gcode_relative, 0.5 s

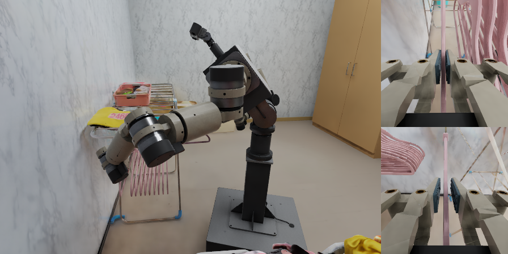R 430 -186 -3, 88 32 -34, 35 -94 0, 15. L 637 330 -6, 26 -73 -63, -94 -34 0, 6. Base. Head 14 65. Camera 110 1164 534, 23 -91 -34, -97 -24 0

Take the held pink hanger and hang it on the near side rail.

T1 G91 G1 X-49.2 Y-14.3 Z44.6 A-0.2 B-0.5 C0.8 S15.9
T2 G91 G1 X-3.6 Y11.7 Z27.3 A0.0 B0.0 C0.0 S0.0
